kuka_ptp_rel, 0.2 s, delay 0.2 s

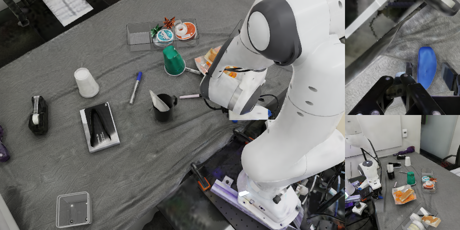R joints -27 17 8 -165 52 183 -33, 257 -161 16, 0 0 -100, 65 76 0, 44. Camera 14 371 1055, 35 -29 -89, -65 -76 -1

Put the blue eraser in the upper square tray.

GRIP(44.5)
